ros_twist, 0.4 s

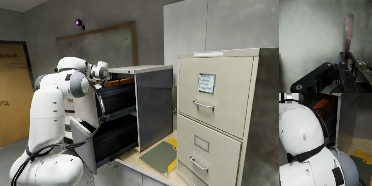R 530 314 404, -18 10 -98, -4 99 11, 6. Camera -184 -539 760, 81 53 -24, 54 -84 -5

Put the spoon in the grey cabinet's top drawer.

twist: {linear: {x: 0.001, y: -0.001, z: -0.007}, angular: {x: 0.01, y: -0.01, z: 0.00}}
gripper: {position: 0.000}
